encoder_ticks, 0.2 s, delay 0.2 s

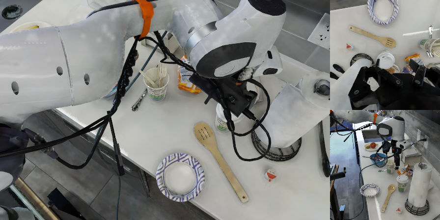R joints -19 30 -7 -76 6 106 -23, 650 -281 222, 0 1 -100, 6 100 1, 88. Camera 269 -390 862, 35 30 -89, 64 -77 0
1836,2387,1967,1178,2111,3258,1781,88

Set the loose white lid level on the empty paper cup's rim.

1841,2364,1966,1131,2102,3286,1783,88
